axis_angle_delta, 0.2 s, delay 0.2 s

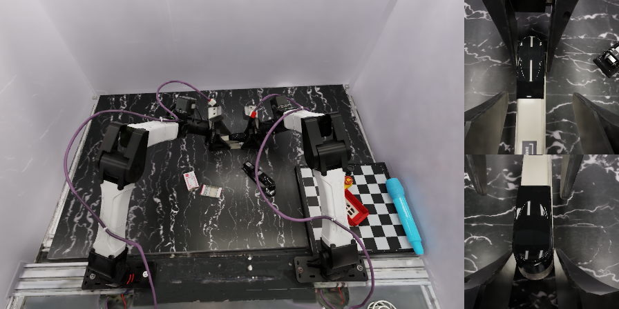R 460 -75 19, -2 92 -38, 100 1 -2, 36. L 451 -20 55, 0 -95 -33, -100 -2 5, 66. Camera -129 -37 835, 55 0 -84, -3 -100 -2

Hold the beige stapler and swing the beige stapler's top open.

right position: 0.0 0.0 0.0; rotation: -0.58 0.82 0.02 0.1; gripper: 0.0
left position: 0.9 -2.5 0.2; rotation: -0.28 -0.96 -0.03 2.0; gripper: 6.6
